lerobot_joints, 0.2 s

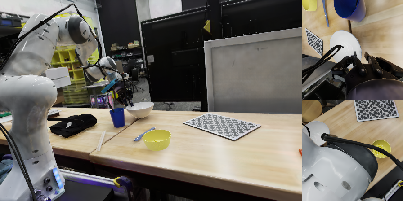R joints 4 37 5 -90 -32 112 39, 654 -6 70, -12 -45 -88, 22 86 -47, 37. Camera -374 -594 371, 89 38 -23, 36 -92 -13
{"j1.pos": 3.9, "j2.pos": 37.3, "j3.pos": 5.4, "j4.pos": -89.9, "j5.pos": -32.1, "j6.pos": 112.0, "j7.pos": 38.9, "grip.pos": 42}

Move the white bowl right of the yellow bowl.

{"j1.pos": 3.8, "j2.pos": 37.7, "j3.pos": 5.4, "j4.pos": -89.6, "j5.pos": -32.1, "j6.pos": 111.9, "j7.pos": 38.9, "grip.pos": 43}
